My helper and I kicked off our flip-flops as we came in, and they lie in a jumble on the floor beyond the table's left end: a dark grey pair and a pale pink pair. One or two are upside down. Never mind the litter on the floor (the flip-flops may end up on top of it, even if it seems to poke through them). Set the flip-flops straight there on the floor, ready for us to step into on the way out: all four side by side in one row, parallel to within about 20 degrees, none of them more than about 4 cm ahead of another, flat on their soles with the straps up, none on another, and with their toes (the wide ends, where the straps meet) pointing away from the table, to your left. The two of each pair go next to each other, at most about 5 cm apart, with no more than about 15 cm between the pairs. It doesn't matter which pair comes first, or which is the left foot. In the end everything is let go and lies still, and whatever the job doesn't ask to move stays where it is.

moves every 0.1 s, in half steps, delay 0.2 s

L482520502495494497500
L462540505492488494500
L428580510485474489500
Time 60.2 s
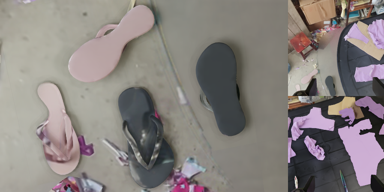C600 R787486214501586551600501496087 L603485223501587550600500498088

L398610513478464485500
L376638517473456482500
L362656518470450481500
L356668518470446481500
L354676518470444481500
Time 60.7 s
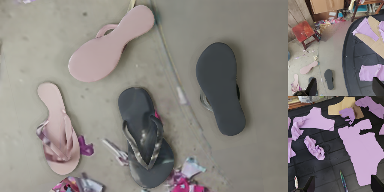C600 R787486214501586551600501496087 L590500225499591541599494515088

L358682519471442483500
L361686521471442483500
L367690521473440484500
L372692522476440486500
L378696523476440487500
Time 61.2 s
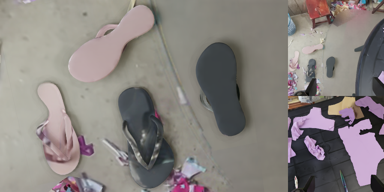C600 R787486214501586551600501496087 L569526228499596526589489544088

L382698522478440487500
L388702522480440486500
L392706523481440488500
L399708526482440488500
L404712527483440490500
